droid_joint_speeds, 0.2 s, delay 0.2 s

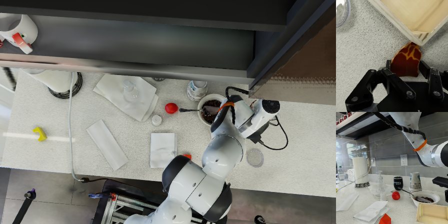R joints -13 30 -12 -109 10 139 -6, 570 -266 10, 0 0 -100, 45 89 0, 66. Camera 232 20 1462, 19 5 -98, 27 -96 0

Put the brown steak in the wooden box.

[0.05, -0.29, -0.07, 0.02, -0.09, -0.30, 0.06, 0.70]
